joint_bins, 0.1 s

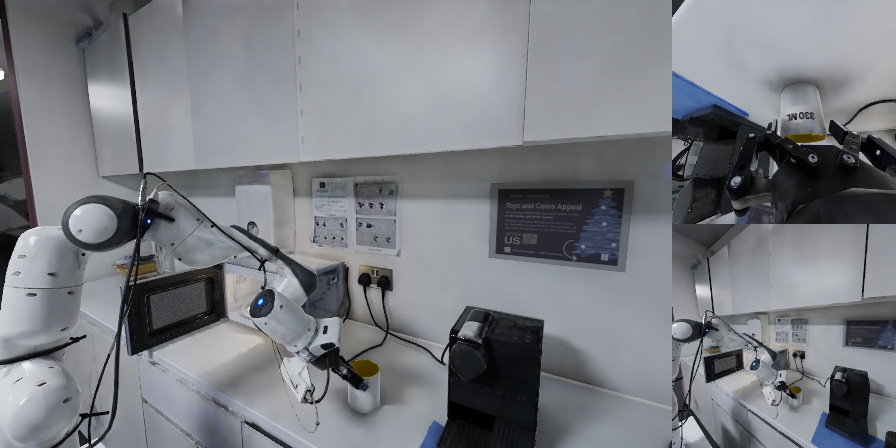R joints 0 12 -29 -127 95 173 -94, 531 -366 77, 61 -29 -73, 42 91 -1, 88. Camera -96 -779 574, 80 59 -13, 59 -80 -2

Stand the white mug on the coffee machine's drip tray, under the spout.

128 130 128 130 127 128 129 255
